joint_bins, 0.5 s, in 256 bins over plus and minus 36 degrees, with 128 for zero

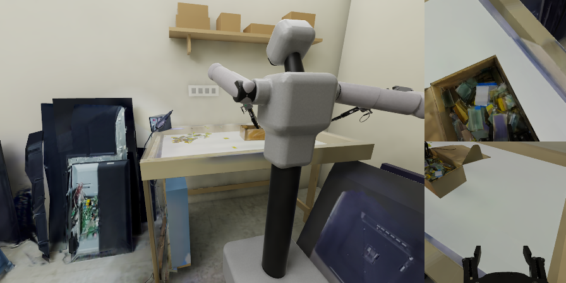R joints -75 47 84 -97 47 18 72, 257 -531 146, 71 39 -58, 48 -88 0, 70. L joints -108 7 123 -66 -60 5 -67, 435 -78 83, -22 -38 -90, -84 53 -2, 23. Camera -667 509 314, 94 -22 -27, -23 -97 0

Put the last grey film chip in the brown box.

128 128 128 128 128 128 128 255 124 135 128 121 127 131 130 199
